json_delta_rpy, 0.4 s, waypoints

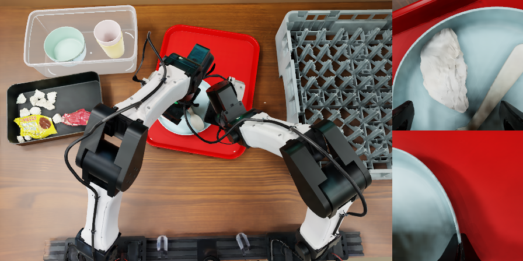R 381 -45 23, 53 16 -83, -21 -93 -32, 3. L 377 71 57, 11 16 -98, 84 -54 1, 70. Camera 17 27 914, 32 -1 -95, -3 -100 0

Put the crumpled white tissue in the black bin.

{"right": {"position": {"x": -0.1, "y": -0.1, "z": 0.0}, "grip": 0.00}, "left": {"position": {"x": -2.2, "y": 7.5, "z": -8.1}, "rotation": {"roll": 0.8, "pitch": 0.8, "yaw": 1.5}, "grip": 0.74}}
